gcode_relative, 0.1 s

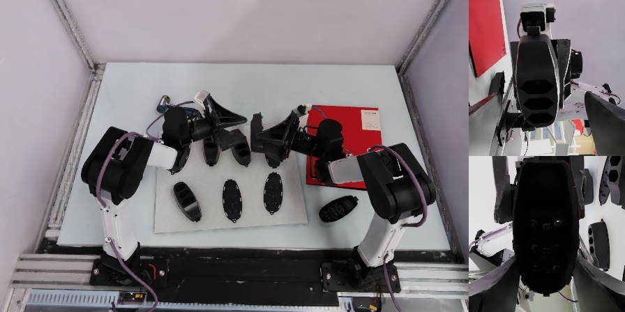R 329 -38 165, 37 93 -5, -3 -3 -100, 54. L 366 14 170, 36 -93 1, 0 1 100, 88. Camera -160 21 945, 49 1 -87, 2 -100 0

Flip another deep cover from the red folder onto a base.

T1 G91 G1 X-0.7 Y7.1 Z-2.0 A-0.2 B0.1 C0.3 S12.7
T2 G91 G1 X-0.6 Y0.5 Z0.3 A-0.2 B-0.1 C-0.3 S87.3
